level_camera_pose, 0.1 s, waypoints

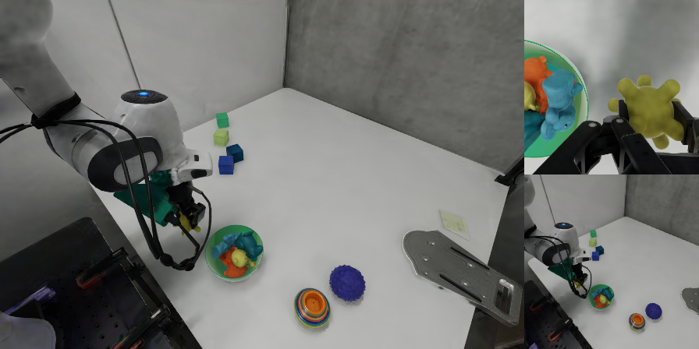R -190 516 364, -1 100 0, -86 -1 51, 44. Camera 650, 1 69 72, 100 -1 0
R452629341499600500414499551044

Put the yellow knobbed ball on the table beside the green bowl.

R447643349500600500415500552005
